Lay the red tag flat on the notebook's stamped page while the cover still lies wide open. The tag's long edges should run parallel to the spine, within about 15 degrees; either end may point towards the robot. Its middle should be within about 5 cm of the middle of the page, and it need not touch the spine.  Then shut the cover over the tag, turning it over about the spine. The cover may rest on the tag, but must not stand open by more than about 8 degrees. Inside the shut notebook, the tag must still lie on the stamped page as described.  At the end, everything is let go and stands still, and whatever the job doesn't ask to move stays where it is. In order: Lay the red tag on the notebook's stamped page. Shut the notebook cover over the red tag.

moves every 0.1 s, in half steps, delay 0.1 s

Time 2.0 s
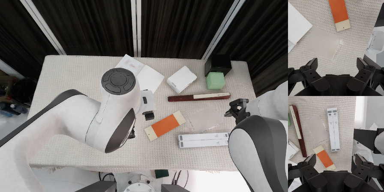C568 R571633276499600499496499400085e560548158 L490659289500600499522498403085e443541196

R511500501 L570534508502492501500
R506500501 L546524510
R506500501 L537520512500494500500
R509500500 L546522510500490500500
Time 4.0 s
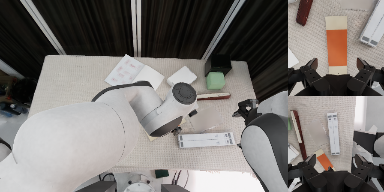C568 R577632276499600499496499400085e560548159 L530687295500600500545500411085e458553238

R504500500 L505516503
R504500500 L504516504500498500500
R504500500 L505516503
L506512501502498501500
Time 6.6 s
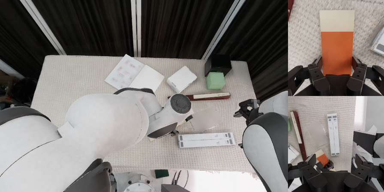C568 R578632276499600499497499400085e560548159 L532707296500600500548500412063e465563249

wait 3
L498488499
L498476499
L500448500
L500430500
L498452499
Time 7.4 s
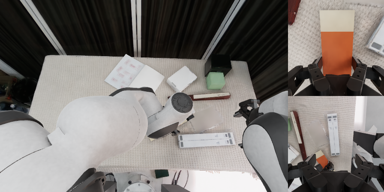C568 R578632276499600499497499400085e560548159 L532701296500600501548501412063e464560246

L496488498
L499512497
L504506502
L503494504
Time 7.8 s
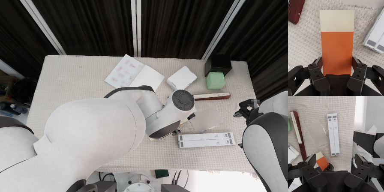C568 R578632276499600499497499400085e560548159 L532697295500600500548500412063e462557244

L501496503
hold
hold
hold
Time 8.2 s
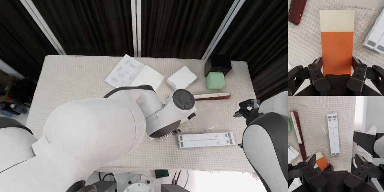C568 R578632276499600499497499400085e560547160 L532697295500600500548500412063e461557244

R482516518500492500500 L487500521498496499490
R463530537500484500500 L471502539498492499490
R459534542500486500500 L467502544500492500490
R460530538502486501500 L471502539500494500490
R461526537504484502500 L474500538500492500490
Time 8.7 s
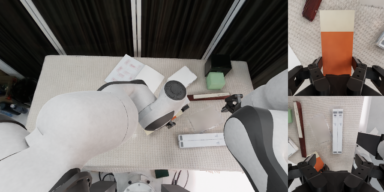C568 R572638282499600499507499400085e561545167 L526697303500600500552500415063e459558246

R452534543502480501500 L463500551500490500490
R466528532500488500500 L472504537
R470524532502488501500 L478504531500494500490
R464524536502484501500 L475502537500492500490
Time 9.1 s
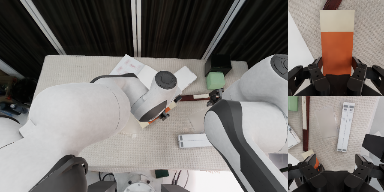C568 R564644289499600499519499402085e562542177 L520697311500600500557500418063e457559248

R449536544502482501500 L460500553500490500490
R465528534500488500500 L472500537
R471522530501488503500 L479502532500494500490
R465522534501484503500 L477500537499492502490
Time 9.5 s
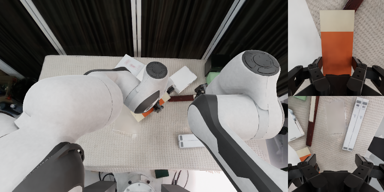C568 R557650297499600500530500405085e562540188 L513697320500600500562500421063e455560251

R450536546502482501500 L462502553499490502490
R465530534500488500500 L472502537
R469522531502488501500 L477502533500496500490
R465522534502482501500 L472500537500492500490
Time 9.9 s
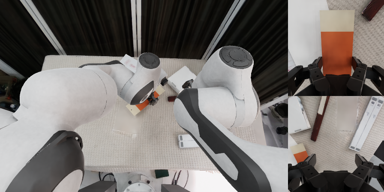C568 R549657304499600500541500409085e561540199 L507698328500600500566500425063e454563254

R449536544502480501500 L461500554500490500490
R463530533500488500500 L473504536
R470522532502490501500 L479502532500494500490
R464522536502484501500 L474500538500490500490
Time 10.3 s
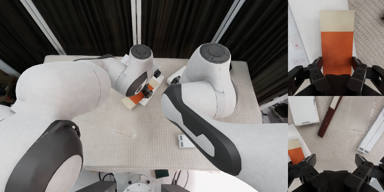C568 R542663311499600500552501414085e558542210 L501698337500600500570500429063e452565257

R449536544500480500500 L460500553500490500490
R463530533499488502500 L472504537
R470522532502488501500 L479502532500494500490
R467520535502484501500 L476500539500492500490
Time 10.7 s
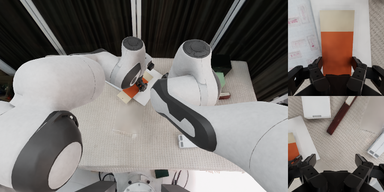C568 R534669319499600500562501421085e555545220 L494698345500600500574499433063e450568260

R450536542500482500500 L461500554500490500490
R463530533500488500500 L472504537500494500490
R470522532502488501500 L477502533499494502490
R466520537502484501500 L474498538499492502490
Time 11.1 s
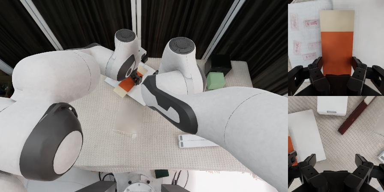C568 R526675326498600500570501429085e552549230 L488699354501600500578499437063e448571264

R453532544502482501500 L464498554500490500490
R465530534500488500500 L474504538
R475518523500490500500 L483504525500496500490
R478510520502490501500 L486500522
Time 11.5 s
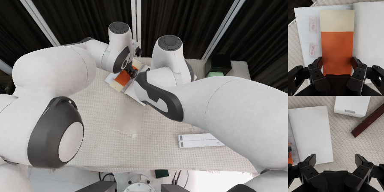C568 R519681333498600501578502437085e550554238 L482699362501600500581499442063e447575267

R474514520502492501500 L482498527499494502490
R479516519500492500500 L485502521
R484510514500494500500 L489502517
R487504512500496500500 L492500512502498501490
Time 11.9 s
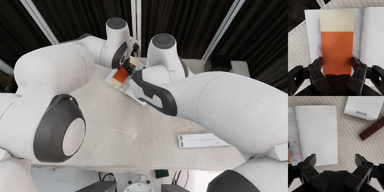C568 R515684337498600501582502442085e548557242 L478699367500600499583500444063e447578268

R489504508 L490498511
R487506507500496500500 L492500512500496500490
R487506509 L494500512
R487506509500496500500 L492502512
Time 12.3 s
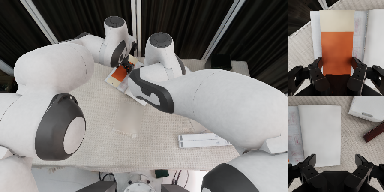C568 R513685339498600501583502445085e548559244 L477699369500600500584500446063e446579269

R492502507 L495500506
R495500502
hold
hold
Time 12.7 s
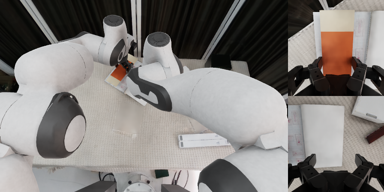C568 R512686340498600501584502446085e547560246 L476699370500600499584500446063e446580270

hold
R502512505 L503522504
R506526510 L505544507
R511548519 L505542507
R511558523 L502522505
R508560524 L498498504502498501522
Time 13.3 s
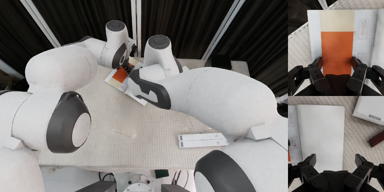C568 R513693342498600501584502446085e547564249 L477706371500600499584499446063e447584272

R507552521502502501500 L498504499500498500522
R504530513 L500504500500500500522
R501526507 L499502502498500495515
R498526504 L498500504497500492506
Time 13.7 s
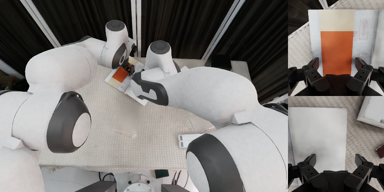C568 R515702345498600501583503445085e546570255 L477706371500600499584499446082e447584272

R498532504 L496500504496500491500
R500520504
R500506504 L497498505496500496500
R498502504 L492498507496500494500
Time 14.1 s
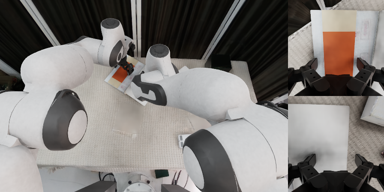C568 R515707346497600501583503445085e546573257 L476706371505600497584494446085e445586273

R500506500 L486500511496500491500
R499506502 L490502506496500494500
R498506504 L496502503496500496500
R498508504 L500502504496500494500
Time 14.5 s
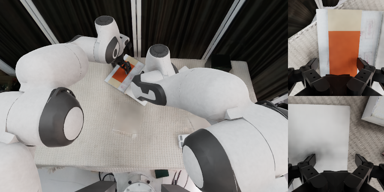C568 R514708346498600501584503445085e546573258 L473706373509599494584489447085e442587274

R496510503 L498506504498500495500
R498510504 L500508500
R499506502 L506504496
L505500498
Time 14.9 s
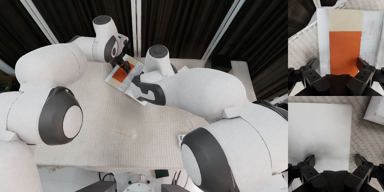C568 R514709346498600501583503445085e545574258 L473707373512599492583486447085e441589275

hold
hold
hold
hold
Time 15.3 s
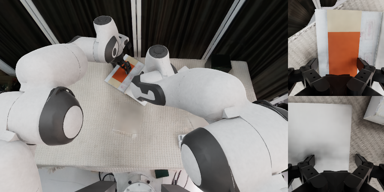C568 R514709346498600501583503445085e545574258 L473707373512599492583486447085e441589275

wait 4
R498500504 L503500499
R496500504 L506500496
R493500505 L506500496
R493500505
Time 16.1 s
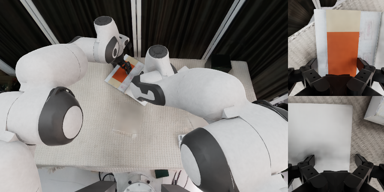C568 R514709346498600501583503445085e545574258 L474707372512599493583486447085e441588275

R493500505 L500502500
R491502504
R490500506
R487500507
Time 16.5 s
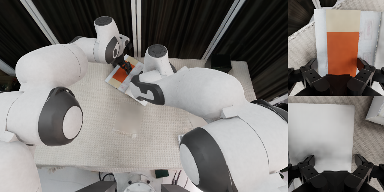C568 R513709347498600501583502445085e545575258 L474707372512599493584486447085e441588275

R488500505 L503502499
R491498504 L505502498
R491496504 L505502498
R491496504 L504502497
R491490504 L503502499
R491484504
R489468504 L503502499
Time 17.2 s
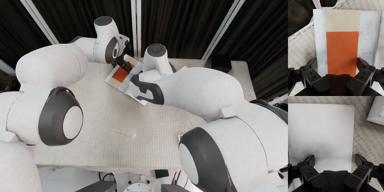C568 R513709347498600501584502445085e545575258 L474707373511599493584487447085e441588275

R487452504
R481440506 L504500497
R476438508 L504500497
R469440513502502505500 L504500497
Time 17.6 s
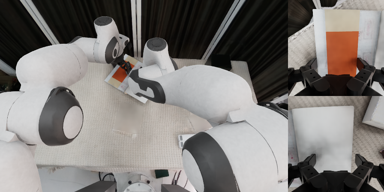C568 R512700348499600501584502445085e545571256 L474707373511599493584487447085e441588275

R465440516504502506500 L504500497
R458444521507500513500 L504502496
R452448523509500518500 L504502496
R449456526514500525500 L504502496
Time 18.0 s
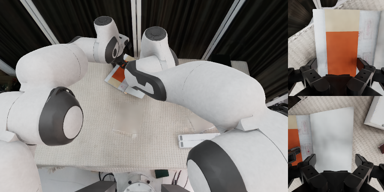C568 R508688351494600504583507445085e546567252 L474707373511599493584487447085e441589275

R446466527516500526500 L507502495
R458486517512500517500 L510502494
R472488506508498515483 L507500495
R486474506509498518483
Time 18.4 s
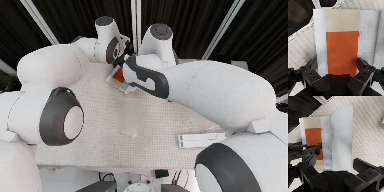C568 R500682356481597513581523446083e548565251 L475707372511599493584486447085e442589275

R487474504510500516487
R489482499508500515479
R484482501510498516482
R491484500508498515486
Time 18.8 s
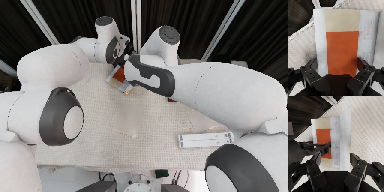C568 R497678358470593521577537448059e551564251 L475707372512599493583486447085e442589275

R494488499504500509500
R486488502504500506500
R483488503504498506500
R487492504503498508500
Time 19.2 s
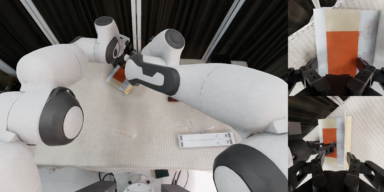C568 R495676359464590525575544450049e554564251 L475707372512599493583486447085e442588275

R492494503501500507500
R495496502
R495494497
R496494498
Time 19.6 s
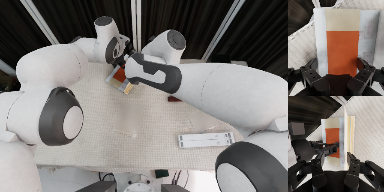C568 R494676360461588526573547450049e555564251 L474707372512599493583486447085e442588275

R496496498
R496496498
R497496496
hold
hold
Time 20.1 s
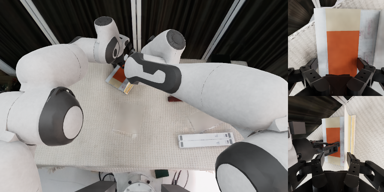C568 R494675360461588525573547451049e555564251 L474707372512599493584486447085e441588275

hold
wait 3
R504502509500498496500 L484492501499498488500
R507504517497496492500 L464482500498498477500
R504504527495498493500 L454458494497496470475
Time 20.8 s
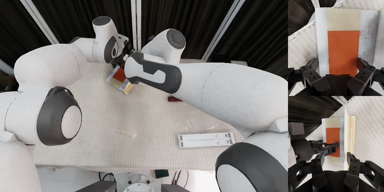C568 R494675360462589525575545451049e555564251 L472706372516598492583482447085e439588275

R500504531495500493500 L460444486497496471475
R500504527496500494500 L484444483497500476478
R495502529496500494500 L491446478497498476464
R490502533496500494500 L489444472497494471474
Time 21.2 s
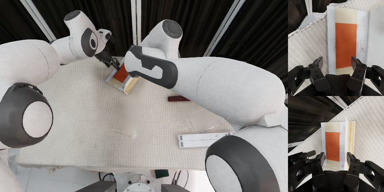C568 R494675365465591521577541451049e552568254 L464696370535593491579465450061e428581271

R493502528496500494500 L491456478500496478477
R486506527496500494500 L503462477503496481464
R481508529496500491500 L522466473502494479473
R470510532496502491500 L524468474505494482467
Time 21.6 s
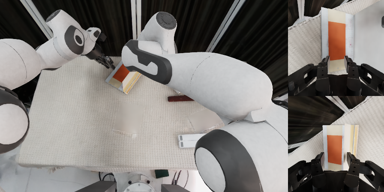C568 R492676371469593519579536450049e549572257 L464687365550586492575453453028e421575266

R466512528496502494500 L513474482506496492476
R473512522498500495500 L517488493504498497486
R479510519498500495500 L517496497501498498495
R493496510 L497506505
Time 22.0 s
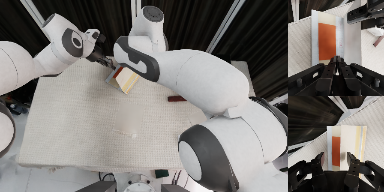C568 R486678375473595517580532449049e545578261 L467683362554584495573450454001e420571262

R502480501 L487512509
R520462492499500497509 L478528516
R528454485498500499509 L472540524
R533454479500500500517 L469554527503502504499
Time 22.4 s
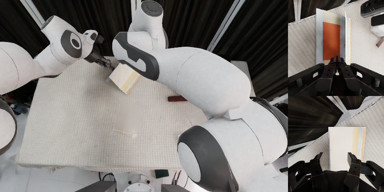C568 R487673375474595516580531449055e545577260 L463687364555584496573450454001e419573264

R532462476500500500512 L472552524504502504499
R522478482500500500508 L487534516
R515486488500500500515 L493528510504500504499
R514492489500500500515 L493528510505500507499
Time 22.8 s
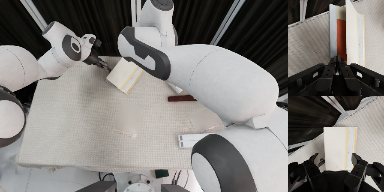C568 R493665372474595516580531449072e548569255 L458696367552585497574453453001e418580268

R517488488500500500511 L496532507504500506499
R513488491 L497526505503500504499
R507496495 L496512507
R504498496 L494502508
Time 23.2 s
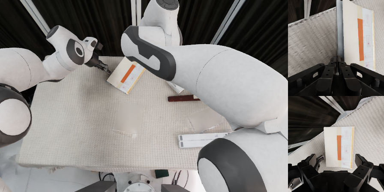C568 R496663370474595516580531449085e550567253 L457702368549587500576457452001e418582270

R504496496 L491500509
R506492496 L488502510
R507494495 L490502511
R506496496 L490500511
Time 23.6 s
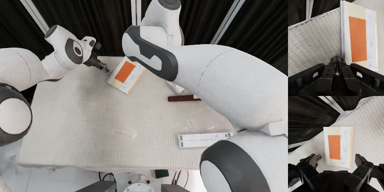C568 R497662369474595516580531449085e550566252 L455702369548587500577458452001e418583270

R504496496 L491500509
L496500504
hold
hold
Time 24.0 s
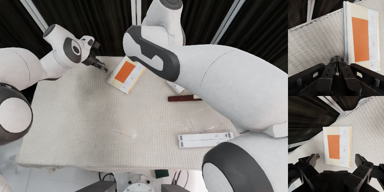C568 R498661368474595516580531449085e551565251 L453703370548587500576458452001e418584270

hold
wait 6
L490470506500500500529
L482442513500500500529
L476414503502500505540
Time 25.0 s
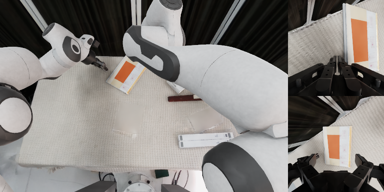C568 R498661368474595516580531449085e551565251 L452699372549587500576457451009e418582269

L481414488505500512540
L479416467508498515540
L469414460510498516540
L476448472506498510540
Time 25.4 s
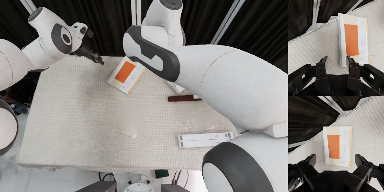C568 R498661368474595516580531449085e551565251 L447680369542591504579466449045e420571262

L492488489501500503536
L506518501498500499527
L503508504500500500518
L499492502502500501509
